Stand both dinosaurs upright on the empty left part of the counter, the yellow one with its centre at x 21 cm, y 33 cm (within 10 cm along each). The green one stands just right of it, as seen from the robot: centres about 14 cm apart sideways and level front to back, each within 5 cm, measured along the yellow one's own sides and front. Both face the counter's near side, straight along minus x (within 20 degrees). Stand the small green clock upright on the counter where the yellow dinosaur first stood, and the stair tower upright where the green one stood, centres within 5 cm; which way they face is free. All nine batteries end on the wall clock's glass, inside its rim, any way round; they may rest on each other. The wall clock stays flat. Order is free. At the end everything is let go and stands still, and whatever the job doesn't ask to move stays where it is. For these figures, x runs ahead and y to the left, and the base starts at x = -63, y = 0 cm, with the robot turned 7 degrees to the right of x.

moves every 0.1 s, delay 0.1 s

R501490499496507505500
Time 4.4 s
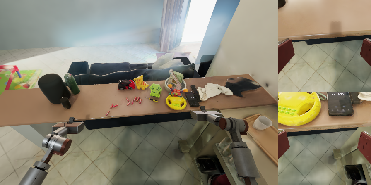C546 R604697390499569573600501500084e609655255 L393705374500568573600500501085e389658236 E500547

R502478499492514512500
R504473498489521516500
R508473496486526517500
R509477495486528516500
R510479495488529515500
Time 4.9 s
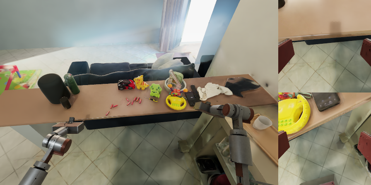C546 R608688388505582557591520463084e600652267 L393705374500568573600500501085e389658236 E500547

R511482493488530514500
R513484493488531512500
R513486493489532510500
R513488492489533508500
R514489492489533506500
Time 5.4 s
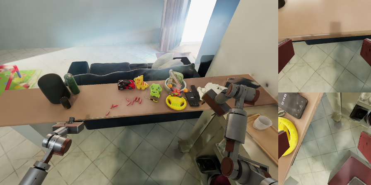C546 R617680383513594531547522414084e591642287 L393705374500568573600500501085e389658236 E500547

R514490493490533505500
R515491492490533502500
R515492491491533500500
R517494490491533498500
R518494490492534496500
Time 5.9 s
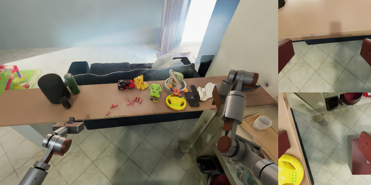C546 R626677377520598502483506402084e589630302 L393705374500568573600500501085e389658236 E500547

R520497489492533494500
R521500487493533493500
R518505490495526493500
R513510493496519494500
R506505497498510498500
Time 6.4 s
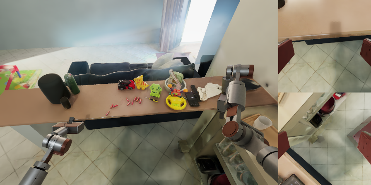C546 R637678371526594477432501427084e594620312 L393705374500568573600500501085e389658236 E500547

hold
R497499501
R497499500
R498499500
hold
hold
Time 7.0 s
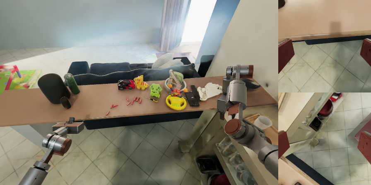C546 R639679370526593474428501431084e596619313 L393705374500568573600500501085e389658236 E500547

hold
B504502505
B509504510
B513506515
B516508519
B517509521
B517509522
B517509522
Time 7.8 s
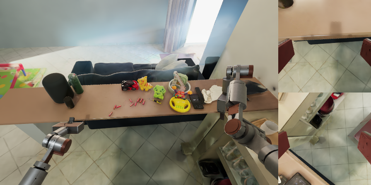C547 R637682369526593474428501431084e595621312 L392707372499568573600500501085e388660234 E500547

B517509522
B518508522
B518508522
B518508522
B518509522
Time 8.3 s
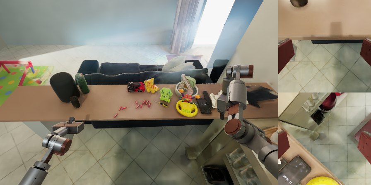C546 R638677372526593474428501431084e596617315 L393703374499568573600500501085e390656236 E500547

B517509522
B517509522
B517509522
B517509522
B517508522
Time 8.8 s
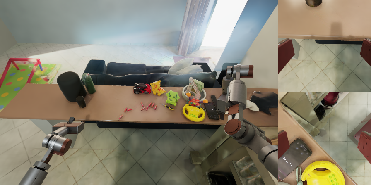C547 R637680368526593474428501431084e595619310 L392706371500568573600500501085e389658233 E500547

B518508522
B518508522
B518509522
B518509522
B517509522
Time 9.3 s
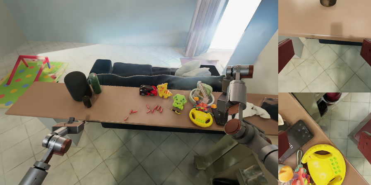C546 R640678368526593474428501431084e598617310 L395704370499568573600500501085e392656232 E500547

B517509522
B517508523
B517508522
B518508522
B518508522
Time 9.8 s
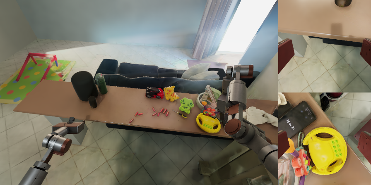C547 R639679370526593475429501430084e598619312 L394705371499568573600500502085e392658233 E500547

B518509522
B517509522
B517509522
B517508522
B517508523
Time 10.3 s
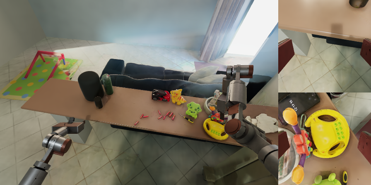C547 R637682370526593474428501431084e595621312 L391707372499568573600500501085e389660234 E500547

B518508522
B518508522
B518509522
B518509522
B518509522
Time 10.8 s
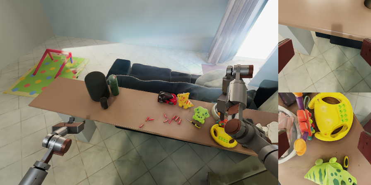C547 R638681371526593475428501430084e596621313 L392707372499568573600500502085e390660234 E500547

B517508522
B517508523
B517508523
B518508522
B518508522
